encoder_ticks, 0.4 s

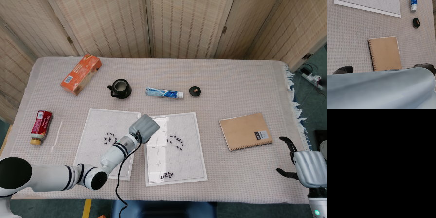R joints 2 -67 5 -88 -88 86 -5, 332 -424 196, 49 42 -77, 85 -5 52, 103, tips -17 69 145, -20 159 147, -29 79 93, -42 84 75, -56 85 63. L joints -75 -83 -1 -93 35 45 42, 442 42 101, -11 -21 -97, 77 -64 5, 7, tips 5 100 110, 25 112 140, 24 81 82, 39 86 72, 57 83 68. Camera 208 -20 875, 42 1 -91, -2 -100 -2
2072,1282,2101,1043,1044,3024,1990,103,-17,69,145,-20,159,147,-29,79,93,-42,84,75,-56,85,63,1191,1100,2041,994,2444,2565,2529,7,5,100,110,25,112,140,24,81,82,39,86,72,57,83,68

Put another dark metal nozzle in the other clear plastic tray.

2072,1282,2101,1043,1044,3024,1990,103,-17,69,145,-20,159,147,-29,79,93,-42,84,75,-56,85,63,1120,995,2035,1063,2360,2579,2575,1,5,100,110,25,112,140,24,81,82,39,86,72,57,83,68
